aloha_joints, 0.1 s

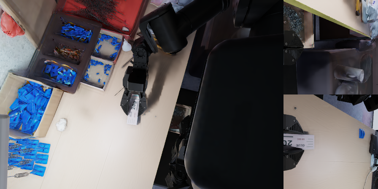R joints 8 -50 30 -134 2 32 58, 228 -36 28, -9 68 -73, 99 13 0, 36. L joints 34 38 -40 -116 -21 0 -34, 7 -69 -54, -4 -85 -53, -100 5 -1, 2. Camera 178 30 772, 5 -18 -98, -97 -25 0
[0.601, 0.662, -0.706, -2.017, -0.372, -0.004, -0.594, 0.02, 0.146, -0.870, 0.530, -2.343, 0.042, 0.554, 1.013, 0.33]

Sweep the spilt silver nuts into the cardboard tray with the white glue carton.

[0.602, 0.661, -0.708, -2.017, -0.374, -0.001, -0.594, 0.00, 0.145, -0.868, 0.533, -2.340, 0.043, 0.554, 1.014, 0.23]
